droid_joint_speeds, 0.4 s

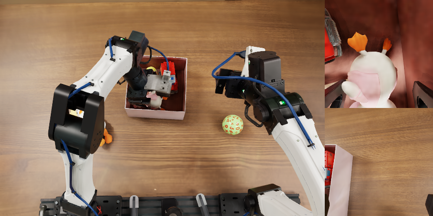R joints 12 72 58 -36 0 17, 342 -182 199, 63 12 -77, -5 -98 -19, 94. L joints -20 124 94 -67 23 83, 337 58 60, -24 -34 -91, -96 23 17, 66. Camera 32 26 896, 31 -1 -95, -2 -100 0

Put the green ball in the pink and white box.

[0.00, 0.00, 0.00, 0.00, 0.00, 0.00, 0.00, 0.06, -0.30, 0.13, -0.28, -0.07, -0.20, 0.00]
